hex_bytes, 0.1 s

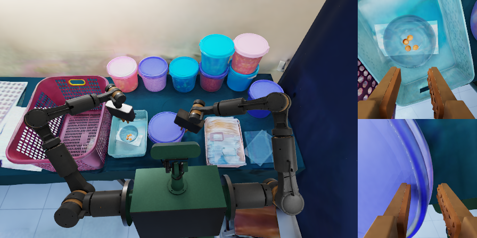R 16 949 541, -23 97 10, 89 25 -38, 20. L -319 945 599, 0 100 1, 93 1 -37, 21. Camera 1153, -1 84 54, 100 1 0

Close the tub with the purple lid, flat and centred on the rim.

82980E76A7F98047FCB91800800800800800800B1F
